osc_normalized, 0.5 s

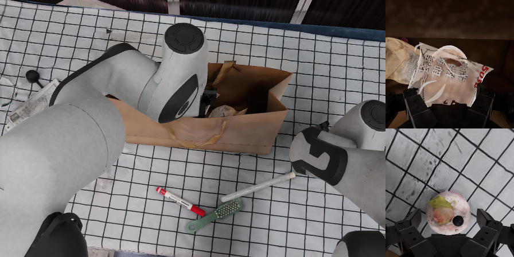R 479 -305 34, 0 0 -100, -84 -54 0, 85. L 536 74 142, -1 -1 -100, -5 100 0, 70. Camera 187 18 1095, 29 4 -96, 12 -99 0

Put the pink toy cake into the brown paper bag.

[0.000, 0.000, -0.001, 0.000, 0.000, 0.000, 0.50, 0.000, 0.000, 0.007, 0.000, 0.000, 0.000, -1.00]
